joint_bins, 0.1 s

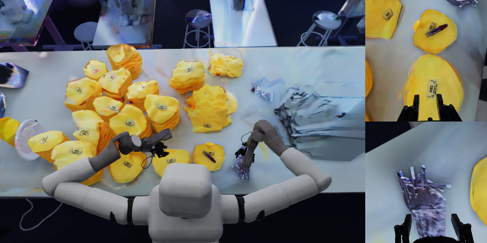R joints 100 72 -120 -98 2 -41 76, 312 -343 78, -21 10 -97, 45 89 -1, 70. L joints -88 72 86 -133 -72 55 -22, 320 96 215, 18 -55 -82, -95 -31 0, 29. Camera -110 5 1309, 48 0 -88, -1 -100 -1

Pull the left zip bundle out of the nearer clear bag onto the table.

156 126 104 128 141 138 129 254 128 128 128 128 128 128 128 109
